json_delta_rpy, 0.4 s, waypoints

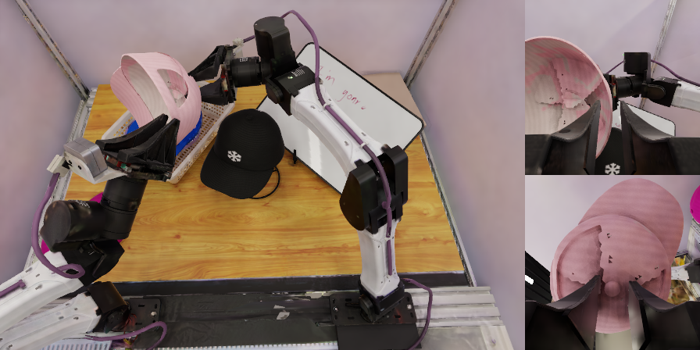R 379 92 383, 0 99 -11, -30 -10 -95, 28. L 250 108 432, 77 -38 52, -53 -83 19, 20. Camera -84 -48 847, 49 0 -87, -3 -100 -1

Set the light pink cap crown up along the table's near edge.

{"right": {"position": {"x": -8.4, "y": -11.8, "z": 2.8}, "rotation": {"roll": -2.0, "pitch": -0.1, "yaw": -1.0}, "grip": 0.00}, "left": {"position": {"x": -20.0, "y": 19.0, "z": -3.5}, "rotation": {"roll": 1.4, "pitch": 0.5, "yaw": -0.5}, "grip": 0.41}}
